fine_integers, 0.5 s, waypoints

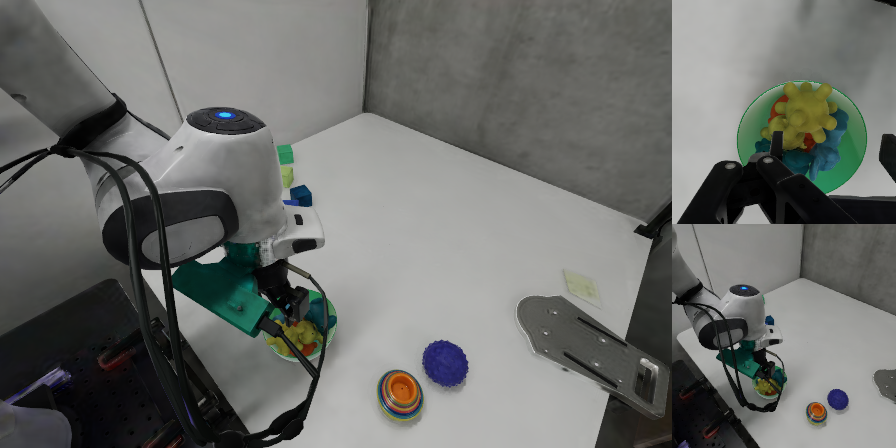R 369 -77 182, -1 0 -100, -23 97 0, 71. Camera 243 -339 650, 53 49 -69, 69 -72 1
36890,-7747,18201,3686,-31130,6,7150

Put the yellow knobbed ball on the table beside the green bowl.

37433,-8422,15839,3834,-31169,-26,7083
